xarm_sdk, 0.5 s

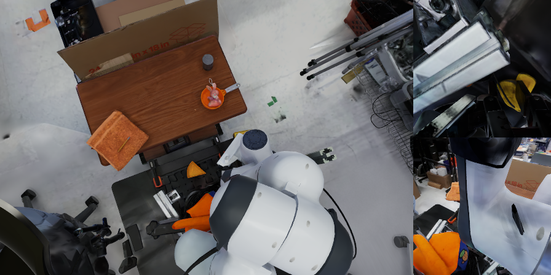R 179 -207 4, -28 -5 -96, 58 -81 -13, 26. Camera 186 -17 1154, 16 -6 -99, -33 -94 0
arm.set_servo_cartesian([179.2, -206.5, 3.9, -172.4, 14.9, 37.5])
arm.set_gripper_position(254)

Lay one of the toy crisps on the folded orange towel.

arm.set_servo_cartesian([181.4, -209.6, 5.5, -173.0, 15.1, 37.4])
arm.set_gripper_position(257)
